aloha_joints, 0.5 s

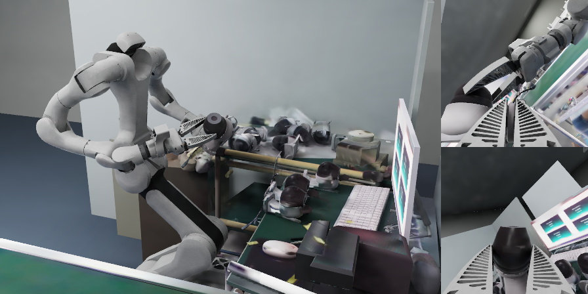R joints -141 2 8 -141 39 -6 47, 353 -73 290, 77 57 27, 62 -59 -51, 76. L joints 117 40 6 -121 19 -47 -18, 303 -47 224, 34 -93 10, -51 -27 -81, 14. Camera 963 -1603 815, -32 88 -34, 94 35 0
[2.043, 0.697, 0.097, -2.104, 0.340, -0.818, -0.316, 0.12, -2.464, 0.028, 0.136, -2.463, 0.683, -0.107, 0.823, 0.64]

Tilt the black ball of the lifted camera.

[2.043, 0.702, 0.087, -2.113, 0.341, -0.812, -0.325, 0.00, -2.456, 0.007, 0.164, -2.477, 0.699, -0.143, 0.823, 0.30]
